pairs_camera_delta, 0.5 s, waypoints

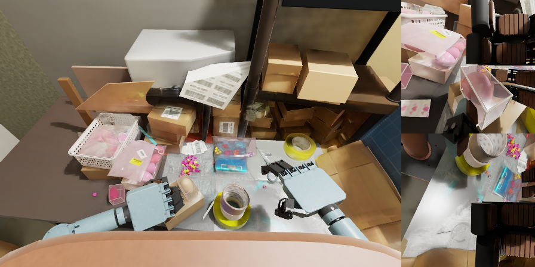R 231 182 561, 0 68 74, -12 73 -67, 107, tips -76 -55 120, -107 -175 113, -83 -188 109, -14 -82 62, 5 -92 52. L -127 223 633, -29 7 95, 78 -56 28, 39, tips -71 77 105, -79 132 114, -53 135 111, -12 82 61, 8 92 53. Base. Camera 748, -1 -66 -75

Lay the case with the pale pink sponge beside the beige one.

R: position x=+0 y=+0 z=+0 rotation rx=+0.0 ry=-0.1 rz=+0.0 grip=+2 thumb thumb_x=+0 thumb_y=+0 thumb_z=+0 index index_x=+0 index_y=+1 index_z=+0 middle middle_x=+0 middle_y=+1 middle_z=+0 ring ring_x=+0 ring_y=+0 ring_z=+0 little little_x=+0 little_y=+0 little_z=+0 | L: position x=+0 y=+10 z=+10 rotation rx=-0.1 ry=+0.0 rz=+0.0 grip=-39 thumb thumb_x=+0 thumb_y=+0 thumb_z=+0 index index_x=+0 index_y=+0 index_z=+0 middle middle_x=+0 middle_y=+0 middle_z=+0 ring ring_x=+0 ring_y=+0 ring_z=+0 | base forward=+0 left=+0 turn_left=+0.0
